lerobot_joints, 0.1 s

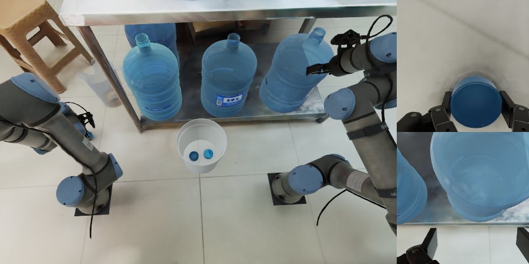R joints -71 -54 -111 -76 82 15, 378 -535 530, 49 2 -87, 1 -100 -1, 88. L joints -53 -114 -139 -17 92 98, 387 623 17, -2 3 -100, -88 -48 0, 57. Camera -167 -26 1181, 43 -2 -90, -5 -100 0
{"right_j1.pos": -71.4, "right_j2.pos": -54.0, "right_j3.pos": -111.3, "right_j4.pos": -76.0, "right_j5.pos": 82.1, "right_j6.pos": 15.5, "right_grip.pos": 100, "left_j1.pos": -53.1, "left_j2.pos": -114.5, "left_j3.pos": -138.6, "left_j4.pos": -16.5, "left_j5.pos": 91.7, "left_j6.pos": 97.7, "left_grip.pos": 65}

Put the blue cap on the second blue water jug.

{"right_j1.pos": -71.4, "right_j2.pos": -54.0, "right_j3.pos": -111.3, "right_j4.pos": -76.0, "right_j5.pos": 82.1, "right_j6.pos": 15.5, "right_grip.pos": 100, "left_j1.pos": -53.1, "left_j2.pos": -113.5, "left_j3.pos": -138.6, "left_j4.pos": -17.6, "left_j5.pos": 91.8, "left_j6.pos": 97.6, "left_grip.pos": 45}
